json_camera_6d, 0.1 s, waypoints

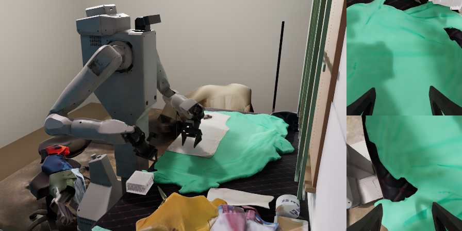R -114 222 1686, 34 63 69, 77 23 -59, 58. L 86 162 1805, -28 85 -45, -93 -13 35, 64. Camera 879, 0 -94 -34
{"right": {"position": [-0.114, 0.222, 1.686], "rotation": [0.532, -0.740, 0.410, 0.773, 0.228, -0.591], "gripper": 0.058}, "left": {"position": [0.086, 0.162, 1.805], "rotation": [-0.237, -0.513, -0.825, -0.929, -0.129, 0.346], "gripper": 0.064}}

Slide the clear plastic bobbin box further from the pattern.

{"right": {"position": [-0.119, 0.232, 1.679], "rotation": [0.460, -0.569, 0.682, 0.877, 0.172, -0.448], "gripper": 0.059}, "left": {"position": [0.114, 0.128, 1.883], "rotation": [-0.050, -0.483, -0.874, -0.997, -0.034, 0.075], "gripper": 0.070}}
